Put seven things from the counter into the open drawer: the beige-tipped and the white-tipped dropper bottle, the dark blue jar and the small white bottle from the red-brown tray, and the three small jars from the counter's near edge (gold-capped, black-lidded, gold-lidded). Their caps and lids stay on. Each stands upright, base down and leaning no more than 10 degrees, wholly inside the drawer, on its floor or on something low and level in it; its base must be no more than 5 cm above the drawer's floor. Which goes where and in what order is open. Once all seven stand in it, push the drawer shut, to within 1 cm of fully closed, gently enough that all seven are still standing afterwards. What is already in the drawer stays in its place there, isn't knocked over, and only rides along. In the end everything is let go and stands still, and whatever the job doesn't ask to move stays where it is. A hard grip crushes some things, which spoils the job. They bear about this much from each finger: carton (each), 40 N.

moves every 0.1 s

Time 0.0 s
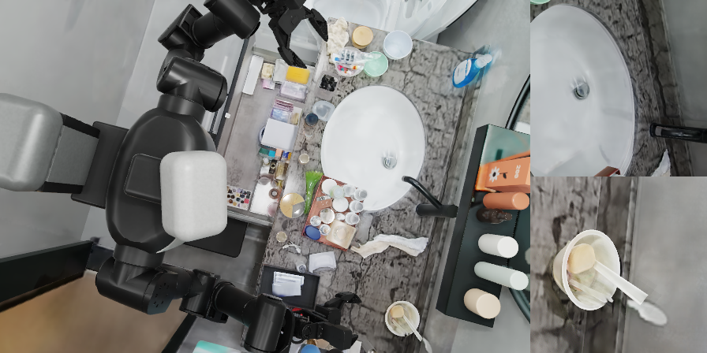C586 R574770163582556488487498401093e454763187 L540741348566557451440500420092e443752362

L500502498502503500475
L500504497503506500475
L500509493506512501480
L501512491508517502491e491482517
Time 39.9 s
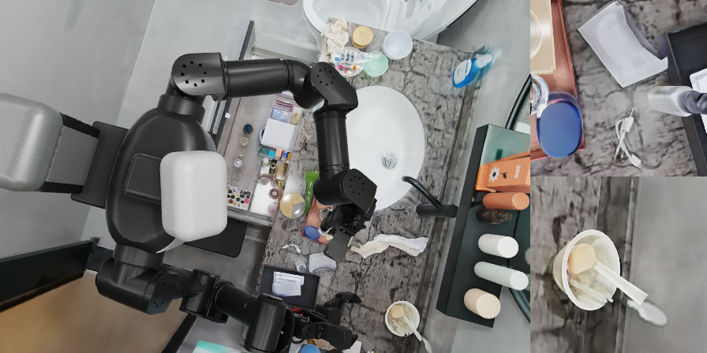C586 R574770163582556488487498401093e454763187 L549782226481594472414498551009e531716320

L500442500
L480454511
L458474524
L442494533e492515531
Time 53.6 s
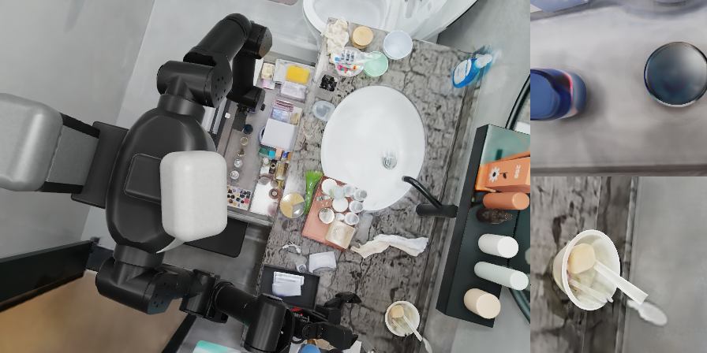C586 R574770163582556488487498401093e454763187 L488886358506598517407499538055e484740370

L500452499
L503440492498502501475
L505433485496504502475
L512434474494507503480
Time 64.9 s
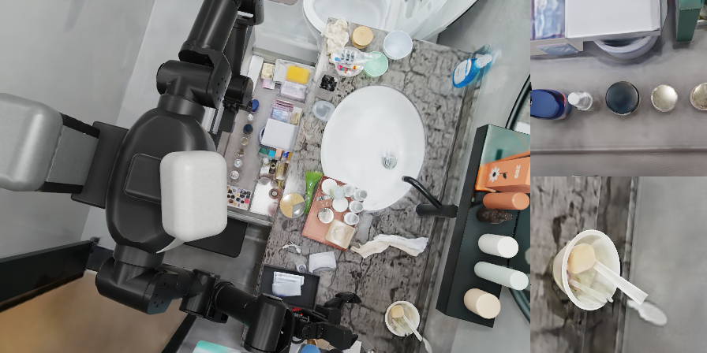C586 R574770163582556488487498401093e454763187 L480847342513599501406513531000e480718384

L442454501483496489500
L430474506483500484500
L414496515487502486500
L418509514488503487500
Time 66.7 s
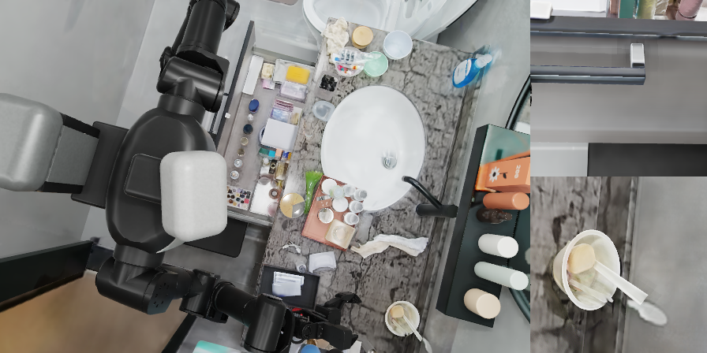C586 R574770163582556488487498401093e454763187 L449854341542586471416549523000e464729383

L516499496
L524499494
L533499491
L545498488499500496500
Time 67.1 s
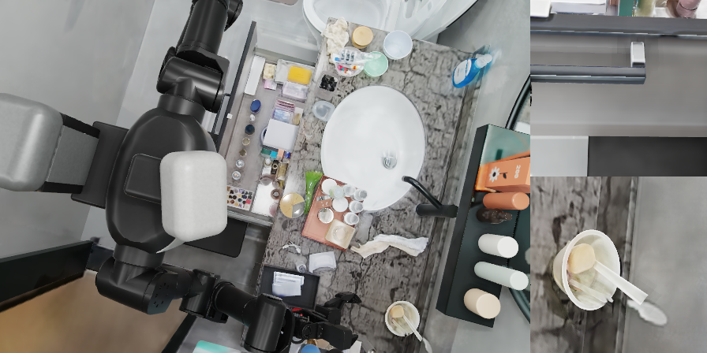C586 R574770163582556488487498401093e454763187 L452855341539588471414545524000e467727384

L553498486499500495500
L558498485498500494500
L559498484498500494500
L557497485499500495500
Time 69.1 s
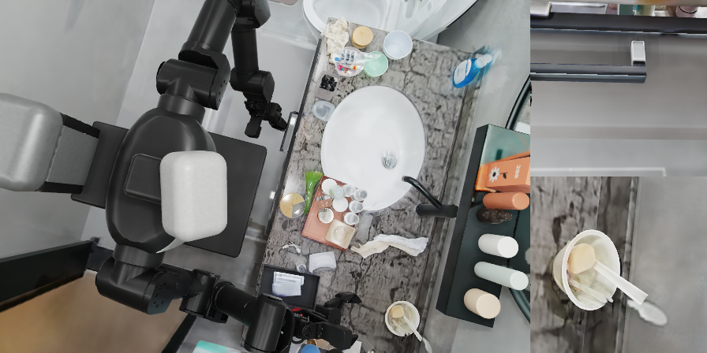C586 R574770163582556488487498401093e454763187 L520855322541587471415548523000e481725381

L523496495
L523495495499500497500
L523495495499500497500e498504499
L524495495500500497500e498505498
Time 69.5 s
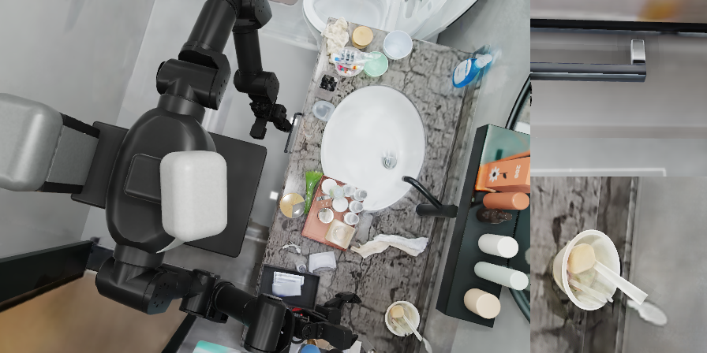C586 R574770163582556488487498401093e454763187 L524855321540587471415547524000e481726381

L524495495500499497500
L519495496499500497500
L519493496499500496500
L519492497499500495500
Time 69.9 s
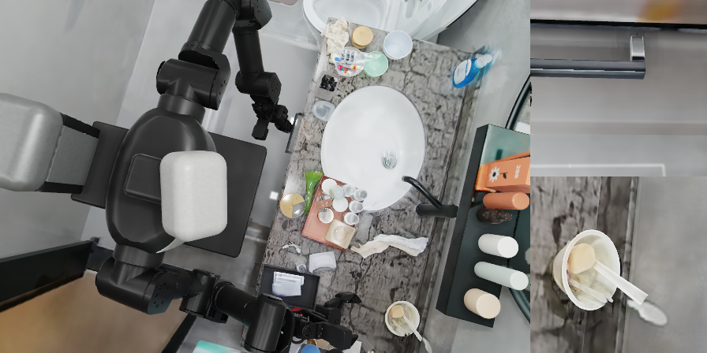C586 R574770163582556488487498401093e454763187 L525856320539587471414546524000e481727380

L519492497499500495500
L519492497499500495500
L519492497499500495500
L519492497500500495500
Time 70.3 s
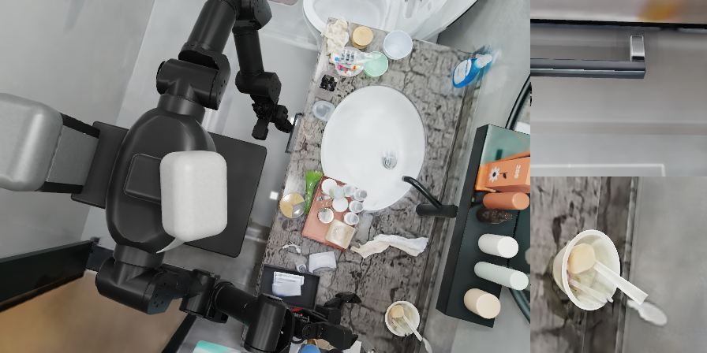C586 R574770163582556488487498401093e454763187 L525856320539587471414546524000e481727380

L519492497500500495500
L519492497499500495500
L520492496499500495500
L521492496499499495500
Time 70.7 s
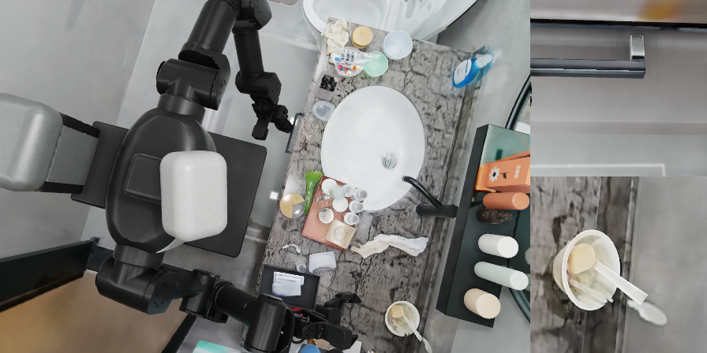C586 R574770163582556488487498401093e454763187 L525856320539587471414546524000e481727380

L522492496499499495500
L523491496499500495500
L524491496499500495500
L525491496499500495500
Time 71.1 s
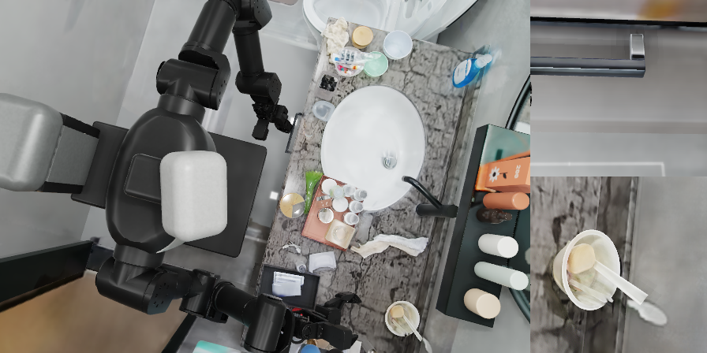C586 R574770163582556488487498401093e454763187 L525857320538588471414545523000e481727380

L525490495499500494500
L500500500500500500500
hold
L502499500
L502498500
L490496503
L478494506
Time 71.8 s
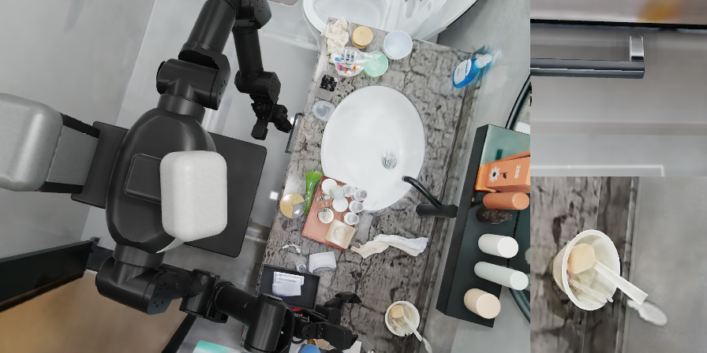C586 R574770163582556488487498401093e454763187 L523856321539587470414546523000e480725381

L464486513500500501540
L457477518500500501540
L465478517501501501540
L473484512501501502534
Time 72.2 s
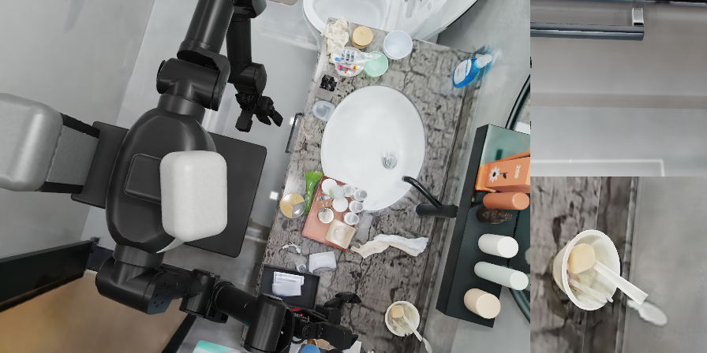C586 R574770163582556488487498401093e454763187 L510848326539587470414546524041e479716385

L487491505500500501523
L494497503500500500513
L498500500500500500505
L498500500
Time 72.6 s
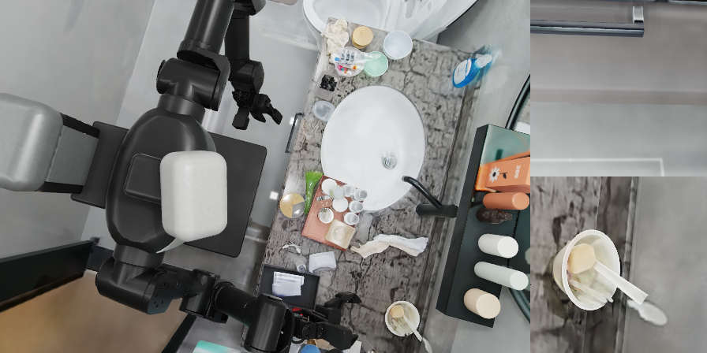C586 R574770163582556488487498401093e454763187 L508847327539587470414546523059e479714386

L498500500
hold
hold
hold
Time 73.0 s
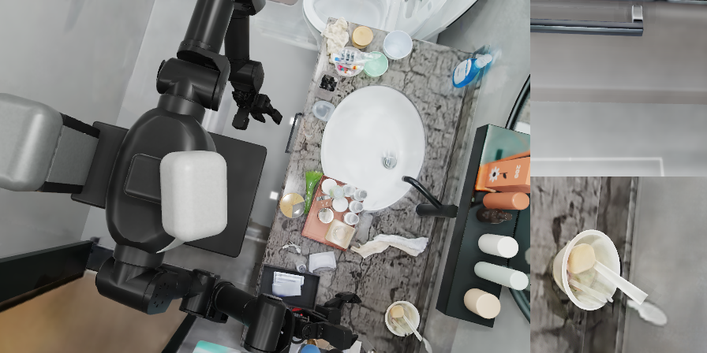C586 R574770163582556488487498401093e454763187 L508846327538587470414546523059e479714386

hold
hold
hold
hold
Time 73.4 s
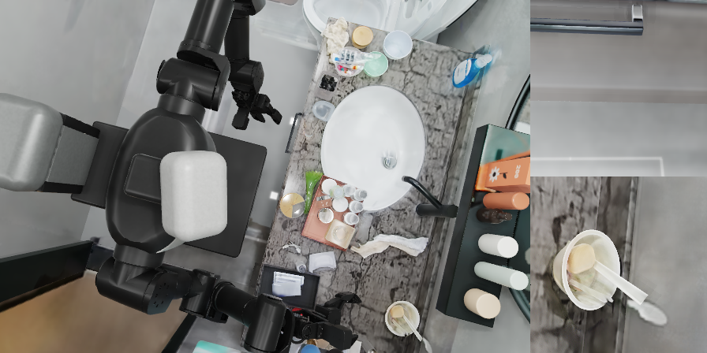C586 R574770163582556488487498401093e454763187 L508846327538588470414545523059e479714386

hold
hold
hold
hold
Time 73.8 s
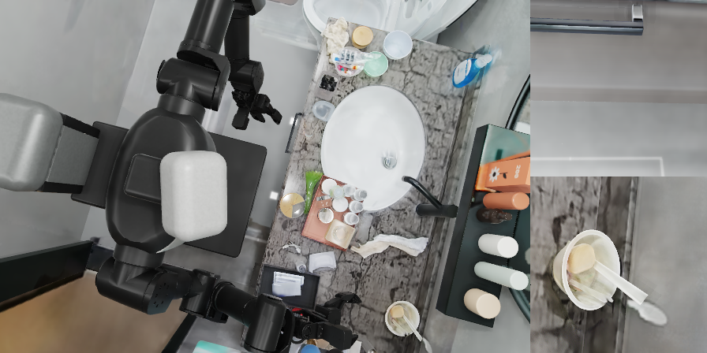C586 R574770163582556488487498401093e454763187 L508846327538588470414545523059e479714386

done
